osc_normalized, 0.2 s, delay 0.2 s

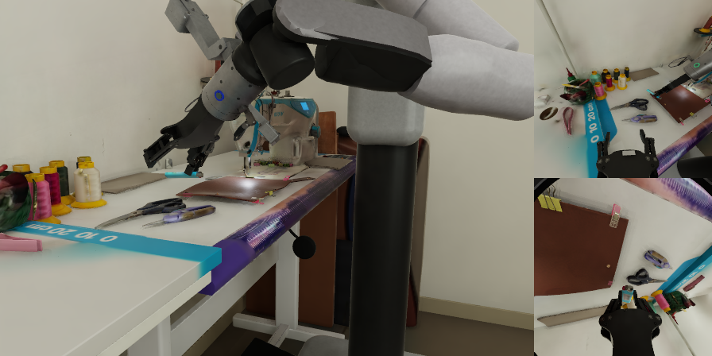R 369 193 69, 33 34 -88, -25 93 27, 24. L 257 424 135, 75 -32 -58, -38 -93 3, 70. Camera -122 987 224, 37 -91 -19, -93 -37 0

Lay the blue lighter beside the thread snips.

[-0.176, 0.060, -0.041, -0.045, -0.089, 0.345, 1.00, 0.000, 0.000, 0.000, 0.000, 0.000, 0.000, -1.00]
